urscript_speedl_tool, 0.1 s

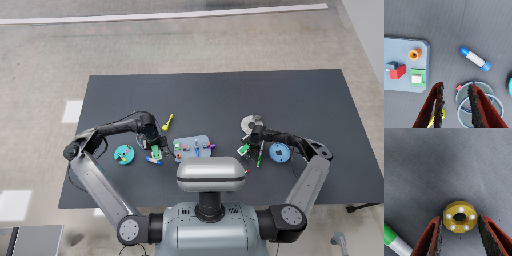R 305 1168 379, 1 100 -1, -61 2 79, 29. L -182 972 313, 3 99 -14, -98 0 -21, 23. Camera 1189, -2 92 40, 100 2 0

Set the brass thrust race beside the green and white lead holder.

speedl(in_tool([0.002, -0.002, 0.004, 0.00, 0.00, 0.00]), a=5) # right
rq_move(255) # right
speedl(in_tool([0.000, 0.000, 0.000, 0.00, 0.00, 0.00]), a=5) # left
rq_move(192) # left
